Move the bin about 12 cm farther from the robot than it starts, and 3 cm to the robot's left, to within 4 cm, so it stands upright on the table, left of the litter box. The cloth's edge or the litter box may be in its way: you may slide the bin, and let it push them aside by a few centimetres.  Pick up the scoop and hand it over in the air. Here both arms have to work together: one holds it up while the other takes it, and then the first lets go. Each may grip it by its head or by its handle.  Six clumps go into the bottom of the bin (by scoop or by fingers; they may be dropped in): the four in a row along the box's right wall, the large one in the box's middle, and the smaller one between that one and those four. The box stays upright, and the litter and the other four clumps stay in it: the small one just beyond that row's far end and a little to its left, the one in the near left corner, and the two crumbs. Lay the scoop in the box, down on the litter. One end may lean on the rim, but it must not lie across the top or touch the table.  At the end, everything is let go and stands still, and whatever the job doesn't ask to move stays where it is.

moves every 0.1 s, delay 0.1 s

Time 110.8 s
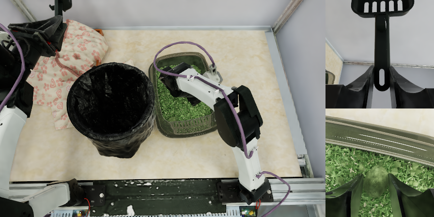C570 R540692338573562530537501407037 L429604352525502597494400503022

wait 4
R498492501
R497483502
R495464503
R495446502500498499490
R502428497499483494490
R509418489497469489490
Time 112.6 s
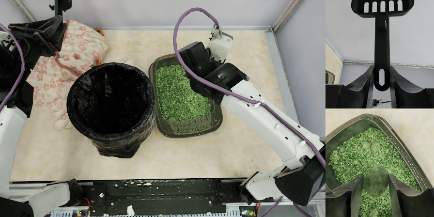C570 R526642338519561577593512467037 L429604352525502597494400503022

R456417459502462485490
R454438451500466484490
R445473444498471482490
R441497441497476482490
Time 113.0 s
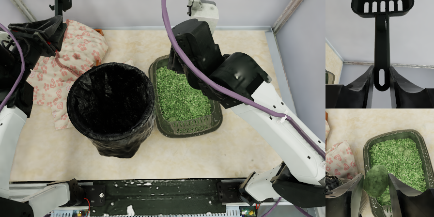C570 R505614330488553584599515505037 L429604352525502597494400503022

R443512441498481483490
R447512445500486485490
R460506456503492488490
R471499465505496491490
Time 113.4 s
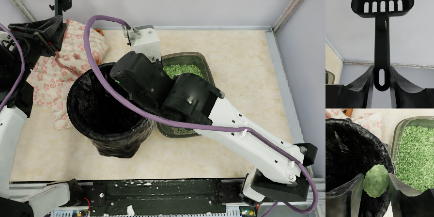C570 R479619311471559576595507531037 L429604352525502597494400503022

R489494478506500493490
R502489486507502494490
R514486494507503494490
R520483498507504494490
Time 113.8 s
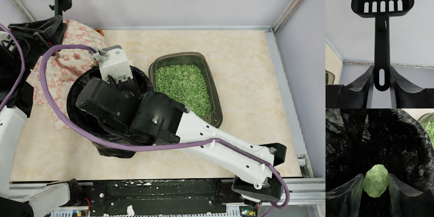C570 R467623303467560573593505537037 L429604352525502597494400503022

R522483500506504494490
R522484500506504494490
R522486499506503494490
R522488499506503493490
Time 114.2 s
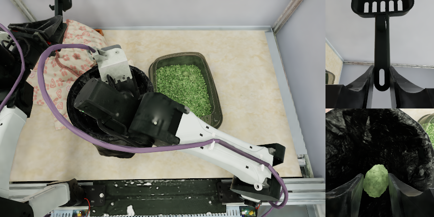C570 R467622303468559574593505536037 L429604352525502597494400503022

R520488499505503494490
R518488499505502495490
R515487500504501497490
R511487501503501500490
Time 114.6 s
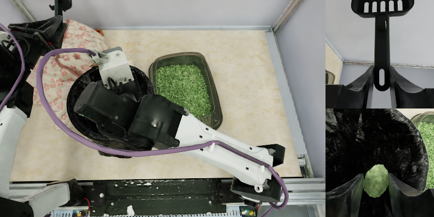C570 R470622303473559576594499534037 L429604352525502597494400503022

R506490500
R501496500
R498503500
R496505500
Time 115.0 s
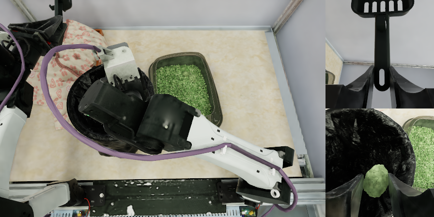C570 R473618303473556578594499533037 L429604352525502597494400503022

R496505500
R496505500
R496505500
R496505500
R496504500
R496504500
R496504500
R496504500499499500520
R497503500499499500520
R498501500500499500519
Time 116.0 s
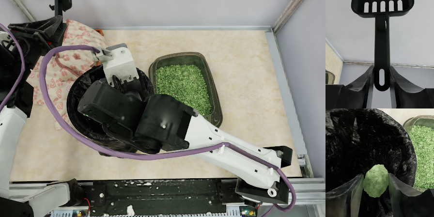C570 R472619303473556578594498534045 L429604352525502597494400503022

hold
hold
hold
hold
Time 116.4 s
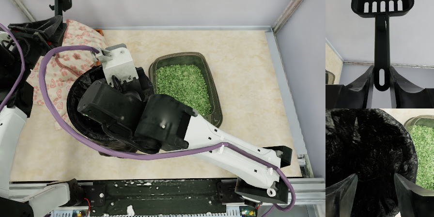C570 R472619303473557578594498534055 L429604352525502597494400503022

R507500504500500500490
R514499508500501500490
R535498519500502499492
R555488529502503500500
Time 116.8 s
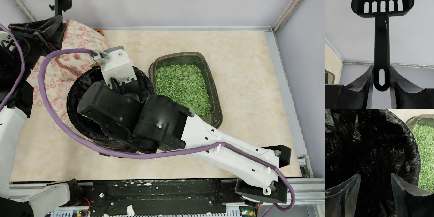C570 R472622303473558577593496535046 L429604352525502597494400503022

R575478540503504502500
R582470545505504504500
R579477546506503503500
R573491547506502501500
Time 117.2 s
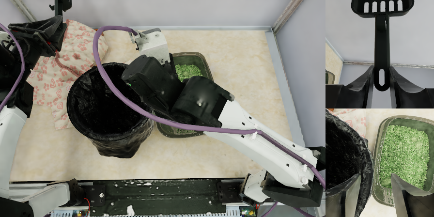C570 R494620316480558579596495529046 L429604352525502597494400503022

R560515549505503497500
R549531552506504496500
R533546552508505495500
R522553552510506496500
